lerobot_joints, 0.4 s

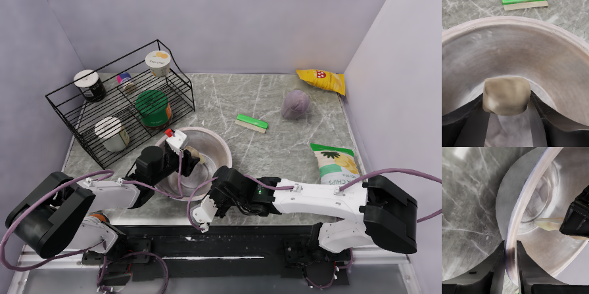R joints 66 81 44 -13 -2 -71, 168 12 101, 23 61 -76, 59 53 61, 15. L joints -33 82 19 46 8 -4, 294 84 102, 72 -64 -28, -63 -77 12, 44. Camera -123 8 861, 51 -2 -86, -1 -100 2
{"right_j1.pos": 65.6, "right_j2.pos": 81.0, "right_j3.pos": 43.5, "right_j4.pos": -12.7, "right_j5.pos": -1.8, "right_j6.pos": -70.5, "right_grip.pos": 17, "left_j1.pos": -32.8, "left_j2.pos": 82.0, "left_j3.pos": 19.1, "left_j4.pos": 46.1, "left_j5.pos": 8.3, "left_j6.pos": -4.4, "left_grip.pos": 51}

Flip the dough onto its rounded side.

{"right_j1.pos": 65.6, "right_j2.pos": 81.0, "right_j3.pos": 43.5, "right_j4.pos": -12.7, "right_j5.pos": -1.8, "right_j6.pos": -70.5, "right_grip.pos": 8, "left_j1.pos": -32.8, "left_j2.pos": 86.8, "left_j3.pos": 16.6, "left_j4.pos": 59.0, "left_j5.pos": 8.8, "left_j6.pos": -5.5, "left_grip.pos": 51}
